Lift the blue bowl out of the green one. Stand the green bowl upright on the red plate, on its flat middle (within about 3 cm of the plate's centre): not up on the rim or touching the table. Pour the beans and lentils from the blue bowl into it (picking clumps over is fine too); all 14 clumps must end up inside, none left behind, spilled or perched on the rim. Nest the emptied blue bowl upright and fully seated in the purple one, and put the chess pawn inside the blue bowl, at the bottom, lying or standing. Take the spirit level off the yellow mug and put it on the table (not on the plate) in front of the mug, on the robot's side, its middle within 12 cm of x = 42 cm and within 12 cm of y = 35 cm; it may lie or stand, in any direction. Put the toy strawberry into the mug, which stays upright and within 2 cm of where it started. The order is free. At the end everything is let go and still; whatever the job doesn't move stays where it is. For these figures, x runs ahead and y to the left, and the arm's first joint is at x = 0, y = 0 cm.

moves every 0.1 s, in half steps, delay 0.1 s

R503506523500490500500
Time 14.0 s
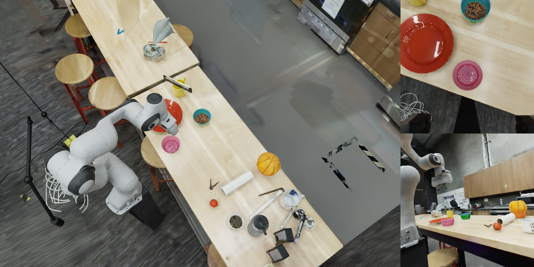C563 R453847434503600501578498437078e377763347

R505512548500478500500
R511518568500474502500
R513518569498472502500
R512516566500472500500
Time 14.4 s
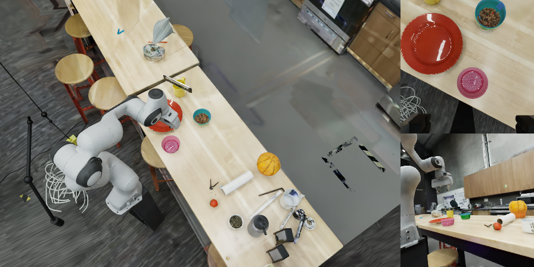C563 R454850446503600501588498453078e385759354

R510516566500472500500
R512520566500472500500
R514518567500472502500
R512518566500472500500
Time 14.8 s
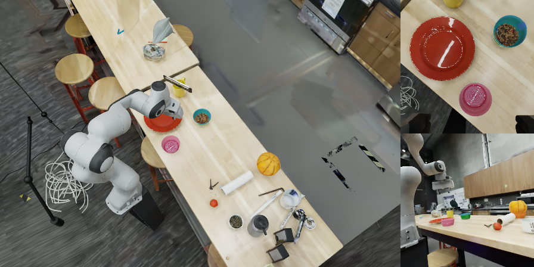C563 R456853460503600501596498473078e394757366

R510518566500474500500
R512520566498474500500
R512522566498472502500
R512520566500472502500
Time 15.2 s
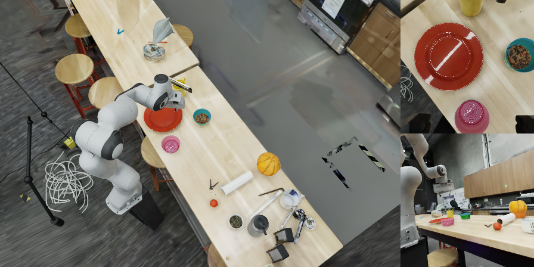C563 R458858474502600501600498495078e402757378

R512520566500472500500
R512520566500472500500
R512520566498472500500
R512520566500472502500
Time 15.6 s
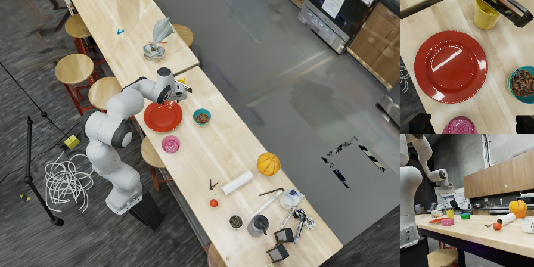C563 R459862487502600501599498516078e408760390

R512518566500472502500
R510520566498474502500
R510520566498474500500
R512520566498472500500
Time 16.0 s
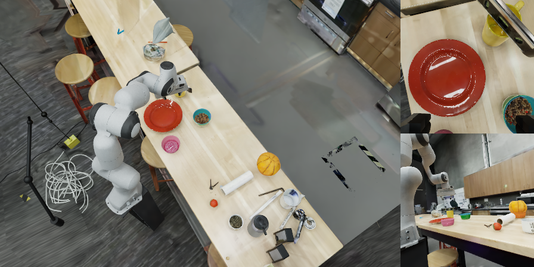C563 R461866501501600501593498537078e414765402

R512520566500472500500
R514518565498472502500
R512518566498472502500
R512518566498472502500
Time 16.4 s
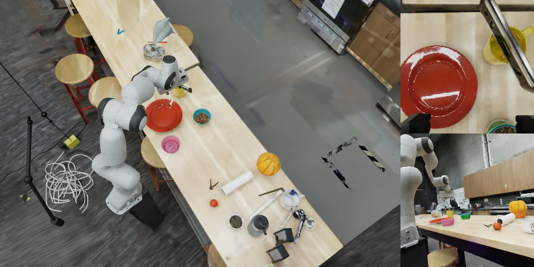C563 R463870515501600501583499556078e419772413

R512520566500472500500
R512518566498472500500
R512516564498472500500
R510510539498484502500
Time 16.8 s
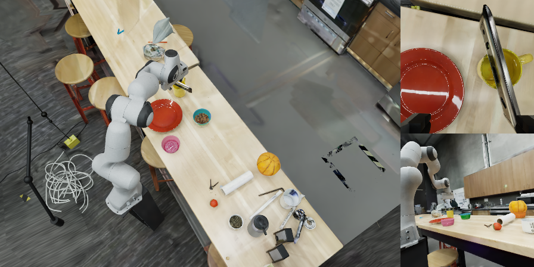C563 R465874528501600501568499573078e423780422

R507508532500488500500
R507506534500484500500
R505510540500484500500
R506512526498490502500
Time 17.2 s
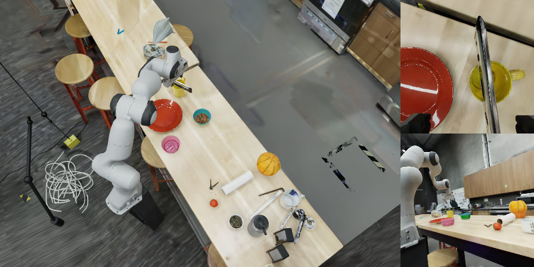C563 R465876536500600501560499580078e426786427

R506504520498492500500
R504500519498492500500
R504504519500492500500
R505508515500494500500
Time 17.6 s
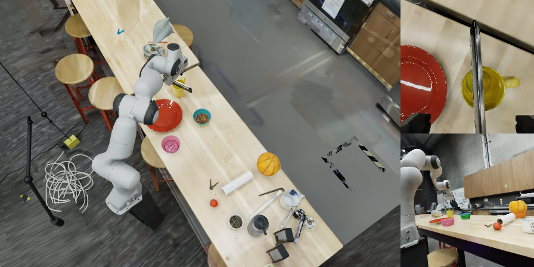C563 R466876540500600500555500583078e427791430

R505504513500494500500
R503504515498494500500
R503504515498494500500
R504504509
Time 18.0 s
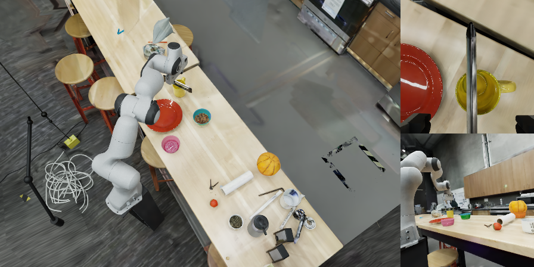C563 R466877542500600500552500586078e428793432

R503502503
hold
hold
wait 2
R498520500500500500464
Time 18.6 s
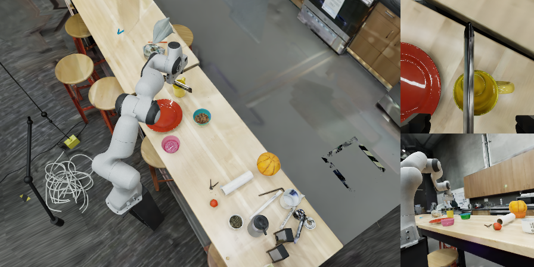C563 R467877543500600500551500586078e428795433

R494540499500500500464
R494552501502500500481
R496542501
R498528500500500500505
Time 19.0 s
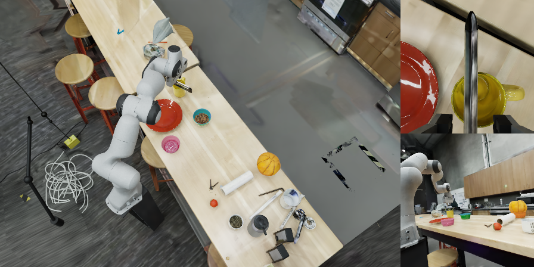C563 R466886543500600500551500586043e428797434

R498518500
R500518500
R500516502
R500516500
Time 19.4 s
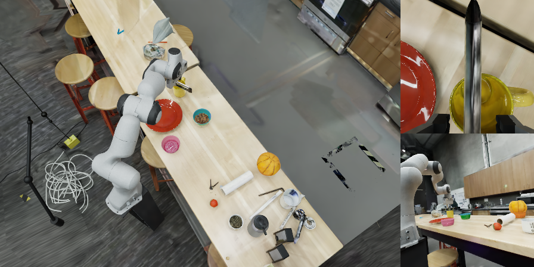C563 R466890542499600500551501586042e429799435

R500514500
R500514500
R500516500
R500512500
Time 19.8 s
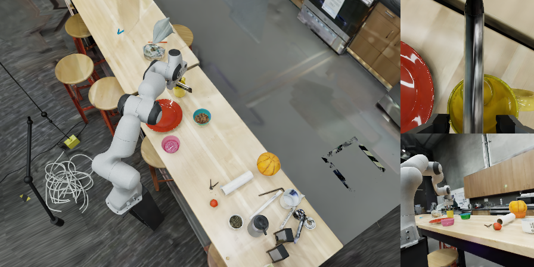C563 R465893542499600500551501586042e429800436

R502504500
hold
hold
hold
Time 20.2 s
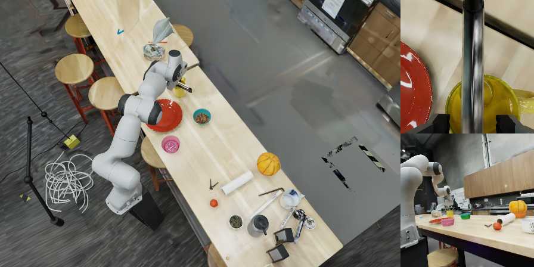C563 R466893542500600500551500586042e429800436

hold
R500500500500500500495
R498500500500500500495
R498500500500500500491
R500500500500500500491
R500500500502500500491
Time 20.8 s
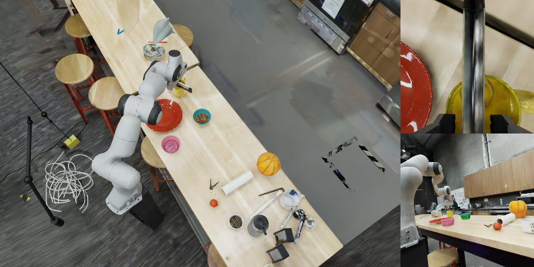C563 R466893542500600500551500586022e429800436

R500500500502500500491
R498500500500500500491
R500500500500500500493
R500500500500500500495
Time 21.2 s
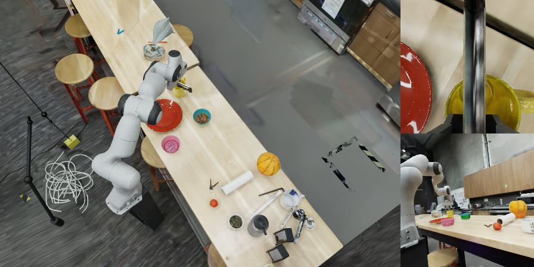C563 R466893542500600500551500586015e429800436

R500500500500500500495
R488482499500494500506
R476464497500488500500
R455460492500478500500
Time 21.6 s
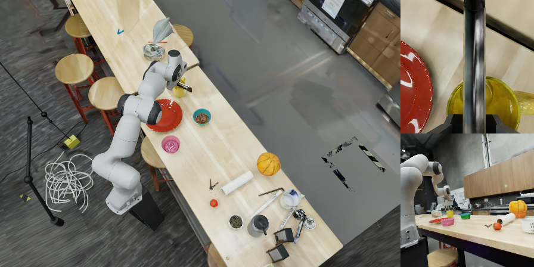C563 R463890542500600500547500588015e428798435

R443472487500472500500
R436490485500470500500
R438492486500468498500
R438494486500468498500
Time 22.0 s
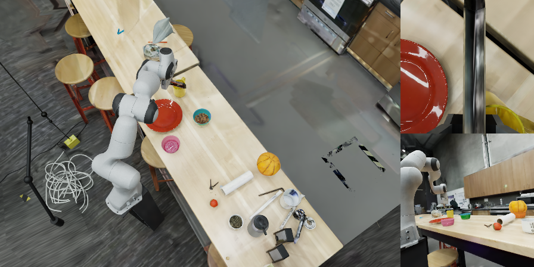C563 R450886540499600500526500597015e425791432

R437498488500468498500
R437504488502468500500
R439506488502468500500
R440508486500468500500
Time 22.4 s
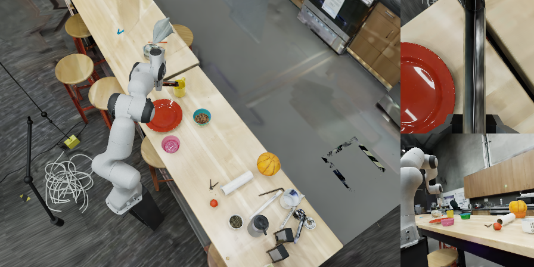C563 R436886537499600500501500600015e421786430

R439512488500468498500
R439518490502468498500
R443522489502470500500
R447530488500472500500
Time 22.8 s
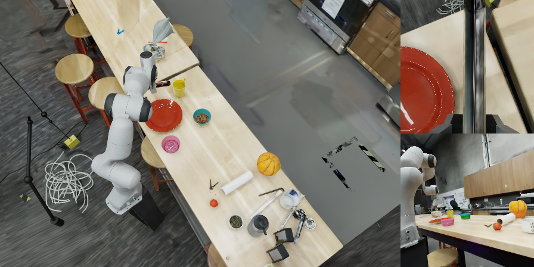C563 R423890535499600500477500597015e419785429

R449532490500474500500
R450542493502476500500
R456548494502478500500
R468554497502482498500
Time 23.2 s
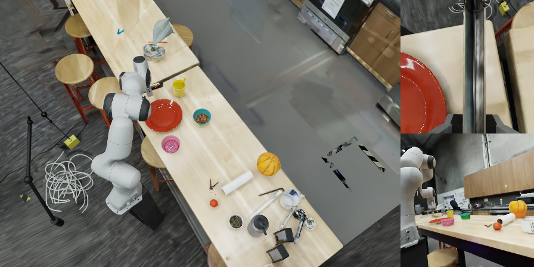C563 R413898533499600500459500591015e418787431

R472556498500484498500
R484534500500492500500
R493528503502496500500
R497528503502496498500
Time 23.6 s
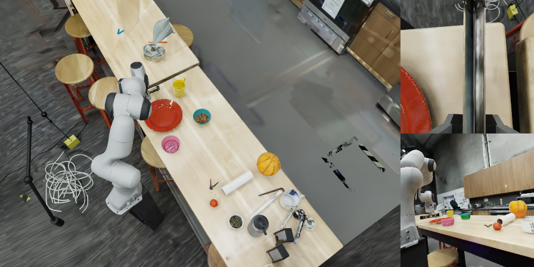C563 R409907532499600500453500588015e417791434

R492540500
R491530502500498500500
R497516503
R502514502
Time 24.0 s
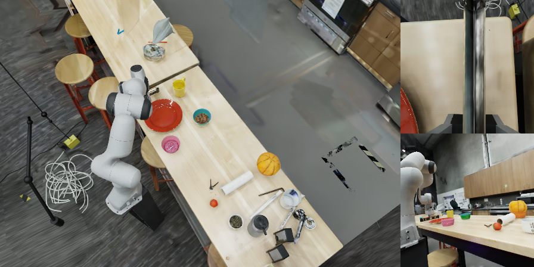C563 R408913532499600500451500587015e418794436

R500518502
R499516504
R499512504
R499514504
